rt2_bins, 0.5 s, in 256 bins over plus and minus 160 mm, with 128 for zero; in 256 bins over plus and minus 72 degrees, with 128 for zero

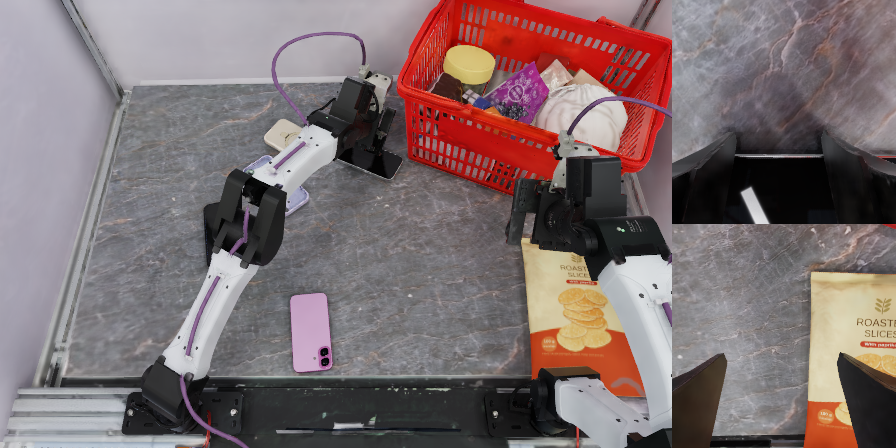R 259 -284 183, 64 3 -77, -7 -99 -9, 83. L 589 -17 19, 67 -33 -67, -45 -89 -1, 62. Camera -163 13 957, 49 3 -87, 1 -100 -3

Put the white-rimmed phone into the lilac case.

0 128 128 128 128 128 128 0 128 128 130 128 128 128 65
